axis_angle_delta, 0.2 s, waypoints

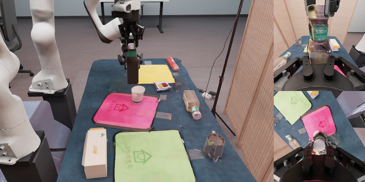R 469 79 341, 2 -3 -100, -80 60 -3, 37. L 471 81 218, 9 -95 -31, -100 -9 0, 50. Camera 447 -876 659, 4 85 -52, 100 -5 0

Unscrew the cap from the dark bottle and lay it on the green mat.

right position: -0.1 0.0 -0.1; rotation: -0.02 0.03 1.00 29.0; gripper: 2.5
left position: 0.0 0.0 0.1; rotation: -0.74 -0.18 -0.65 0.2; gripper: 3.0
